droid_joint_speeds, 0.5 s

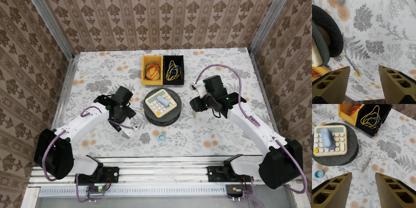R joints 26 71 56 -38 -3 -8, 300 -172 161, 52 26 -81, 51 -86 5, 47. L joints -30 79 55 -56 2 104, 230 172 94, 16 -12 -98, -70 69 -20, 62. Camera -160 3 952, 49 3 -87, 0 -100 -3

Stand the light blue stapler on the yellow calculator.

[0.00, 0.01, 0.01, -0.01, 0.01, 0.00, 0.48, 0.00, 0.00, 0.00, 0.00, 0.00, 0.00, 0.34]
